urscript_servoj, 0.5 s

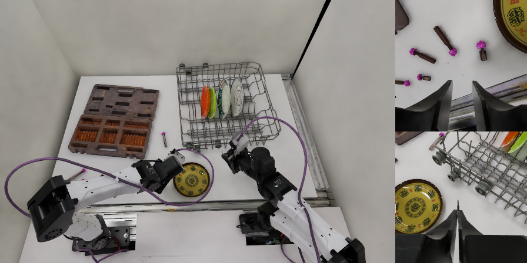R joints 26 33 19 -7 -10 -4, 228 -167 156, 75 56 -35, 60 -80 1, 2. L joints -62 84 52 -43 -24 -17, 177 103 82, 48 -2 -88, -59 -75 -31, 29. Camera -166 -9 984, 52 -7 -85, -10 -99 2
servoj([0.4483, 0.5809, 0.3365, -0.1206, -0.1793, -0.0779]) # right
rq_move(248) # right
servoj([-1.0827, 1.4701, 0.9071, -0.7422, -0.4225, -0.2931]) # left
rq_move(167) # left

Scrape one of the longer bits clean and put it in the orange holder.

servoj([0.8189, 0.7712, 0.1132, 0.2774, -0.0702, -0.0191]) # right
rq_move(255) # right
servoj([-0.7487, 1.5961, 1.0311, -0.7218, -0.1973, -0.6560]) # left
rq_move(164) # left
